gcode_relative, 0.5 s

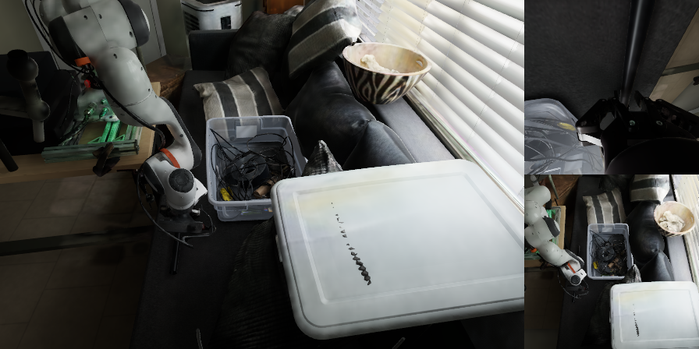R 186 -311 -290, -18 41 -90, -97 6 22, 42. Camera 366 -1152 624, 11 75 -66, 99 -15 0

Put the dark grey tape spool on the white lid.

G91 G1 X21.7 Y-37.2 Z120.3 A-2.6 B4.7 C-10.6 S42.6
